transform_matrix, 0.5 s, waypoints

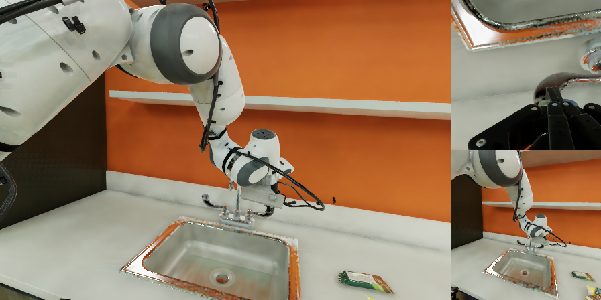R 717 -311 104, 52 -7 -85, 16 99 1, 0. Camera -94 -351 441, 95 27 -16, 28 -96 6
matrix: -0.842 0.157 0.516 0.717 0.138 0.988 -0.075 -0.311 -0.521 0.008 -0.853 0.104; gripper: 0.000

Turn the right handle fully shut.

matrix: -0.855 0.155 0.496 0.730 0.134 0.988 -0.077 -0.312 -0.502 0.000 -0.865 0.096
